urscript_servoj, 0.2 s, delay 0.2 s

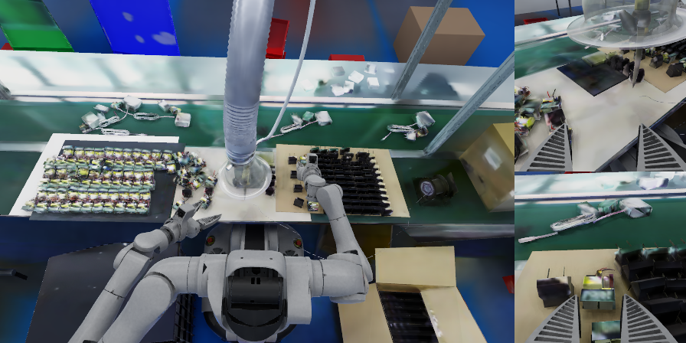R joints -77 -25 -11 -113 56 -58 -42, 644 -236 28, 77 -4 -64, -5 -100 0, 53. L joints 150 36 -40 -159 -40 40 -19, 344 184 125, 67 -47 -57, -58 -81 -1, 86. Camera -191 9 1245, 54 -1 -84, 1 -100 2
servoj([-1.3522, -0.4416, -0.1837, -1.9763, 0.9819, -1.0076, -0.7335]) # right
rq_move(142) # right
servoj([2.6193, 0.6220, -0.6990, -2.7701, -0.6992, 0.6934, -0.3230]) # left
rq_move(72) # left

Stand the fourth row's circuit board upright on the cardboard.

servoj([-1.3464, -0.3963, -0.0866, -2.1016, 1.1155, -1.1691, -0.8715]) # right
rq_move(140) # right
rq_move(69) # left
